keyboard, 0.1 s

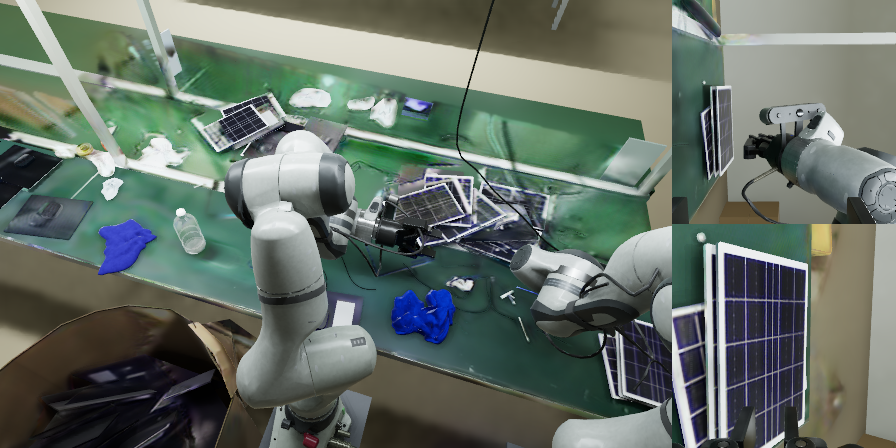R 700 990 429, 81 53 -25, 50 -85 -16, 20. L 279 931 642, 96 0 -29, 0 -100 0, 87. Camera 1135, 0 79 61, 100 0 0

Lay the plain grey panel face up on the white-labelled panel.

esc
